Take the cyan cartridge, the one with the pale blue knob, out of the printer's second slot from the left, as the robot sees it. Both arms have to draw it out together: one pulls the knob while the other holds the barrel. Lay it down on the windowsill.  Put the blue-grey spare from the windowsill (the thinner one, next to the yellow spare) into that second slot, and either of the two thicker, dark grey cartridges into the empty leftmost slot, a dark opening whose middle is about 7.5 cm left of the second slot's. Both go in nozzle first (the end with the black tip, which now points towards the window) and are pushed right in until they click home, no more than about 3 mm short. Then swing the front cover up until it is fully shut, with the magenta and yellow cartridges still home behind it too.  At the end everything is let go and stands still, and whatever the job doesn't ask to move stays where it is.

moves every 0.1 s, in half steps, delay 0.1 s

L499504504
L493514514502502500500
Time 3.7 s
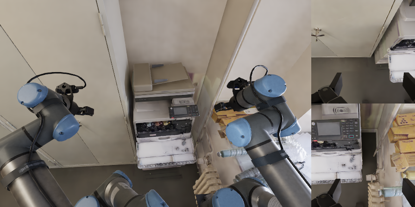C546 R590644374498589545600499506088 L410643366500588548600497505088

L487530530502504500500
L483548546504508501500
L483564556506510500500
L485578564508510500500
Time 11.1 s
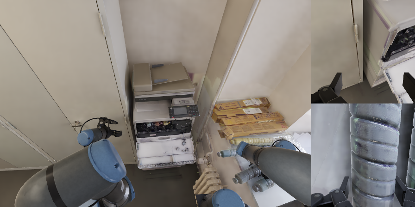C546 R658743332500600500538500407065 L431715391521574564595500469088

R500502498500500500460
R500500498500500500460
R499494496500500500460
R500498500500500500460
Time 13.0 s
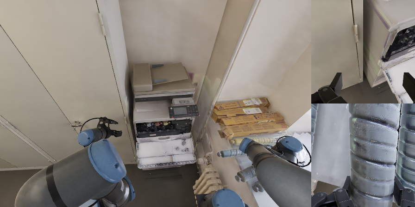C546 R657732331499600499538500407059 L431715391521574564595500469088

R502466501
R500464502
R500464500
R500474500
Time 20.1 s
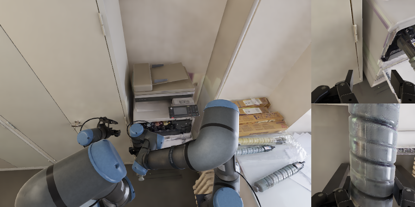C546 R475746361500600500599500510059 L431715391521574563595500468058

R498500532
R498500533
R498500532
R498500532
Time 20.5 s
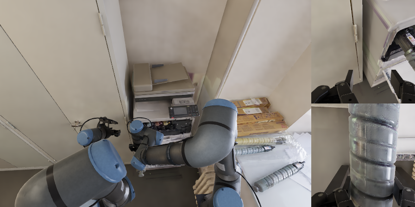C546 R474746367500600500599500510059 L431715391521574563595500468058

R498500533
R498502533
R497502530
R497500528
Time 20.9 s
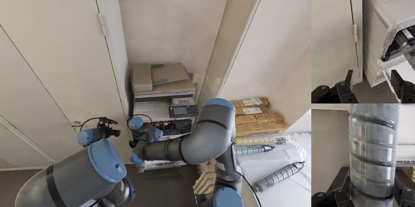C546 R473746373500600500599500510059 L431715391521574563595500468058

R497500530
R498500533
R498502533
R498500533
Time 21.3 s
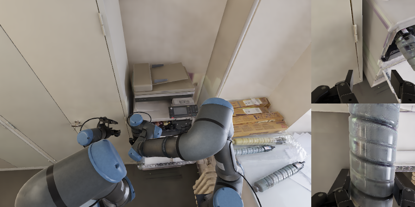C546 R473746378500600500599500510059 L431715391521574563595500468058

R498500532
R498500533
R499500529
R499502529
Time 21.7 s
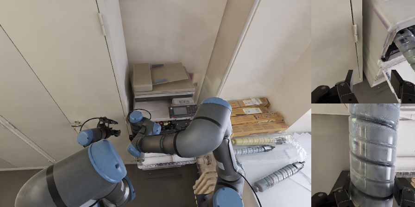C546 R472746384500600500599500510059 L431715391521574563595500468058

R497502530
R496502534
R498502533
R498502532
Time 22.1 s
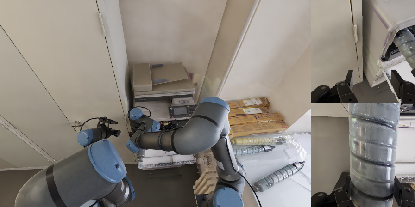C546 R471747391500600500599500510059 L431715391521574563595500468058

R498502532
R498502532
R499502521
R499502521
